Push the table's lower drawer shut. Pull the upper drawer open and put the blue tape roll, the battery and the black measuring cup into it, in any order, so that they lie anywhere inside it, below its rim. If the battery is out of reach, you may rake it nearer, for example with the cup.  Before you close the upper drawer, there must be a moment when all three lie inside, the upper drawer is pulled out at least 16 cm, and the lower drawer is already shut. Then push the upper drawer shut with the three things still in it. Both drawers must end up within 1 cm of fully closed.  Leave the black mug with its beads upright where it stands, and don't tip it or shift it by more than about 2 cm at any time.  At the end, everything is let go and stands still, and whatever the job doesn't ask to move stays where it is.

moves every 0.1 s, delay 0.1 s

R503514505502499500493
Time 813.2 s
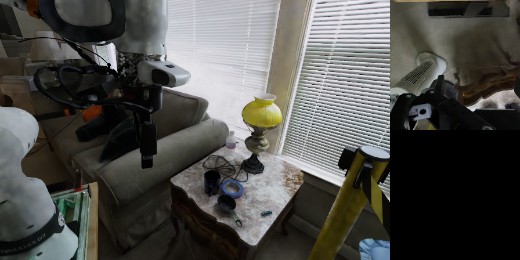C526 R469562338491599495463502593088e361477310

R507527511505498500493
R510540516507497500495
R508536515507497500500
R508538516507497500494
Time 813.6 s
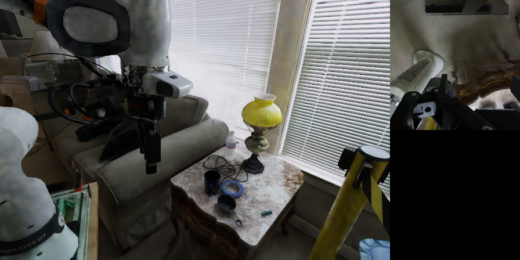C526 R471570341491600498461499592082e364476310

R509539517508497500493
R510543520510496500494
R508535516508497500500
R509537516508497500493
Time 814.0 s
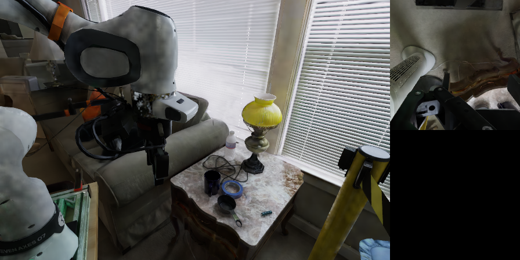C526 R473581345491600504459493591075e372472311

R510538517508496500493
R511543519509496500495
R509535515508497500500
R509537515507497500494
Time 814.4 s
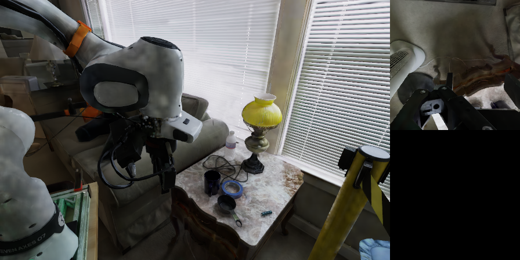C526 R476592349491599511456486589068e382469312

R511539516508497500493
R512543518509496499494
R510536513507497500500
R510538512506497500493
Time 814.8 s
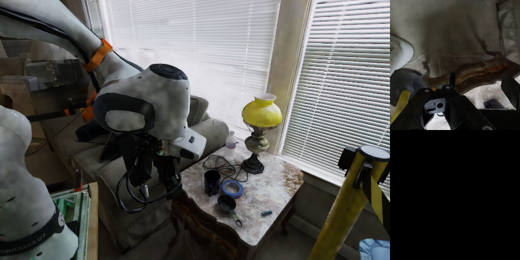C526 R478603354490598518454479586062e395467316

R512540513506497499493
R515543516507496499494
R514536511505497499500
R516538510504497499494
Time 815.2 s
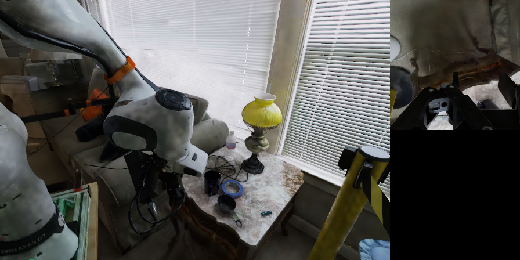C526 R479614359489596526452472583055e408466323

R518540511505496499494
R520544513506496498495
R518537508503496498500
R519540507502497498494
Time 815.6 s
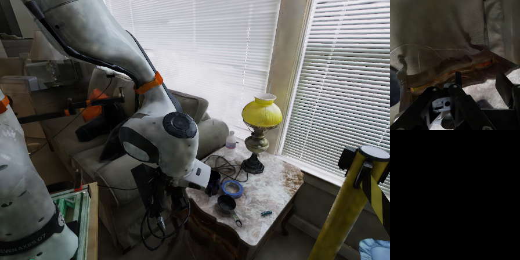C526 R481624363488594532451466580049e421469334

R518542510504497499494
R518546515506497499494
R514538512505498500500
R514541513506499501500
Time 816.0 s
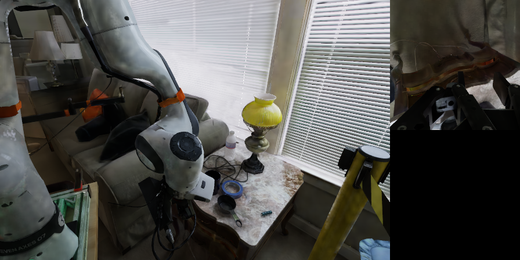C526 R484635366488593535449464578042e433476345

R514542514508500501500
R515545517509501501500
R513537513508501500500
R513539513508502501492
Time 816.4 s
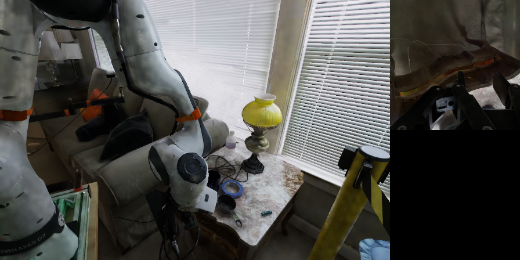C526 R486647369487591541450459576042e445484352

R512541515509504501492
R513545517510505501494
R511537513508504501500
R511540513509505501500
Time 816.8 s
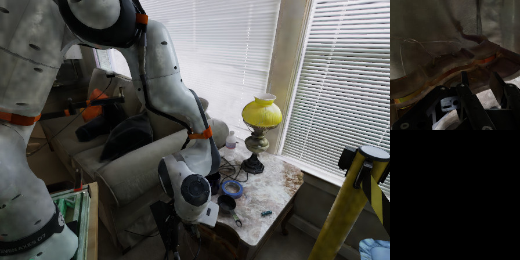C526 R488658373487587547455453576034e454494355

R512541514510507502500
R512545516511509502500
R511537512509507501500
R510540511509508502500
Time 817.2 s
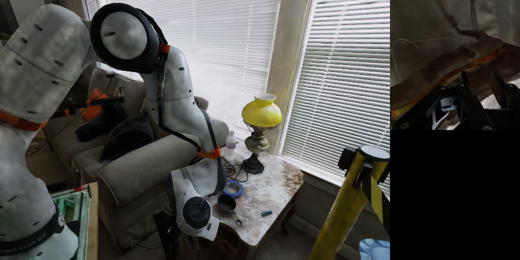C526 R489669376488583554462446575034e463505356

R510541513509510502500
R511545515510512503500
R510537512508510502500
R509539511509511502500
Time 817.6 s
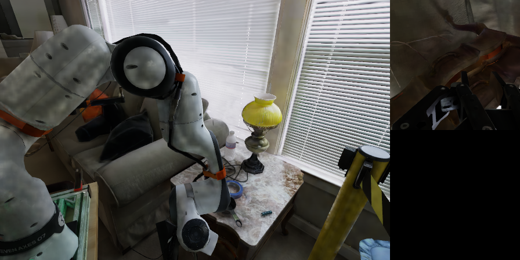C526 R490681379490579561472439574034e470517355

R510541512510512502500
R511544513511514503500
R511549513511515503500
R511551512511516504500
